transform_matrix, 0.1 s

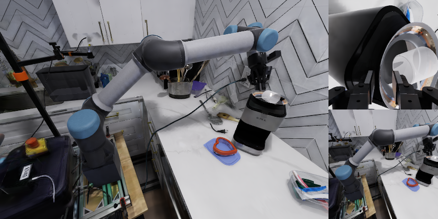R 784 -107 291, -17 -62 -76, -21 -73 64, 22. Camera 184 -503 574, 25 78 -58, 95 -32 -2
matrix: 0.962 -0.213 -0.169 0.784 -0.272 -0.734 -0.622 -0.107 0.008 0.645 -0.764 0.291; gripper: 0.022

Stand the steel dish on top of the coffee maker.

matrix: 0.962 -0.213 -0.170 0.785 -0.273 -0.733 -0.623 -0.100 0.008 0.646 -0.763 0.299
